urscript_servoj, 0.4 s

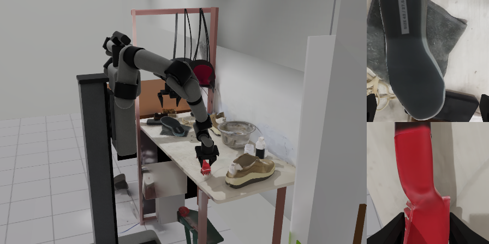R joints -79 55 -115 -96 41 12 -21, 312 -232 59, 7 27 -96, 97 -25 0, 36. L joints -44 93 -54 -120 -6 10 -64, 352 363 172, -1 0 -100, -99 12 1, 88. Camera -363 -1632 837, 35 87 -34, 93 -37 0
servoj([-1.3733, 0.9683, -2.0152, -1.6748, 0.7165, 0.2012, -0.3673]) # right
rq_move(153) # right
servoj([-0.7624, 1.6235, -0.9489, -2.0992, -0.1021, 0.1820, -1.1098]) # left
rq_move(4) # left

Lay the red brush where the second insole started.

servoj([-1.2801, 0.9796, -1.9991, -1.6492, 0.7560, 0.2049, -0.2774]) # right
rq_move(255) # right
rq_move(0) # left
